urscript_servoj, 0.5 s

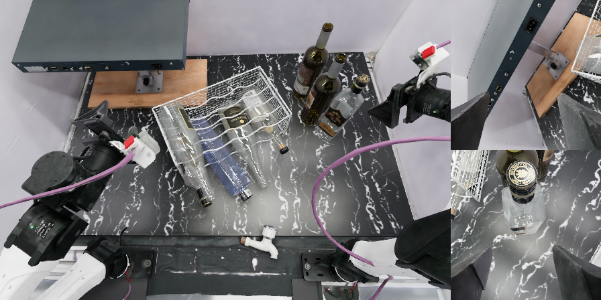R joints -29 88 86 -53 -50 -47, 368 -382 258, 69 49 -53, 57 -82 -1, 69. L joints -28 38 45 -12 -9 57, 276 227 327, 95 -30 -9, -23 -50 -84, 77. Camera -9 -7 789, 42 2 -91, 1 -100 -2
servoj([-0.5114, 1.5412, 1.4961, -0.9215, -0.8795, -0.8159]) # right
rq_move(54) # right
servoj([-0.4834, 0.6615, 0.7826, -0.2142, -0.1620, 0.9918]) # left
rq_move(29) # left

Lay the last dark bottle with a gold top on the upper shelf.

servoj([-0.4575, 1.5632, 1.4852, -0.8169, -0.8357, -0.7324]) # right
rq_move(59) # right
